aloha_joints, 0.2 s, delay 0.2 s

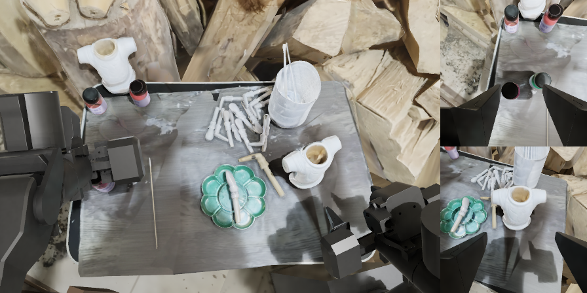R joints 13 26 35 -54 2 2, 183 -196 146, 70 12 -71, 17 -99 0, 76. L joints -9 83 68 -48 -3 -4, 344 187 148, 46 -2 -89, -6 -100 -1, 46. Camera 148 27 671, 31 -9 -95, -24 -97 1
[-0.156, 1.444, 1.189, -0.841, -0.053, -0.076, 0.54, 0.228, 0.455, 0.609, -0.939, 0.040, 0.036, 0.89]

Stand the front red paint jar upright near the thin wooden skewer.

[-0.374, 1.728, 1.492, -0.838, -0.234, -0.405, 0.55, 0.228, 0.455, 0.609, -0.939, 0.040, 0.036, 0.89]
